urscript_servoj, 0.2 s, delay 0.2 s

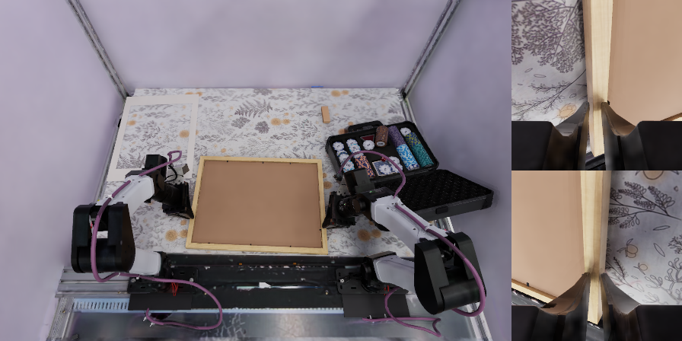R joints 14 68 28 -32 -19 21, 170 -193 27, 22 38 -90, -2 -92 -40, 13. L joints 1 81 39 -39 22 0, 204 247 27, 16 -38 -91, -4 -92 38, 13. Camera -176 8 954, 50 2 -86, 1 -100 -2
servoj([0.2357, 1.1865, 0.4964, -0.5595, -0.3318, 0.3633]) # right
rq_move(218) # right
servoj([0.0209, 1.4137, 0.6789, -0.6868, 0.3923, 0.0062]) # left
rq_move(219) # left

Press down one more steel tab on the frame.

servoj([0.2396, 1.1903, 0.4893, -0.5668, -0.3161, 0.3610]) # right
rq_move(219) # right
servoj([0.0165, 1.3848, 0.6959, -0.7218, 0.3815, 0.0079]) # left
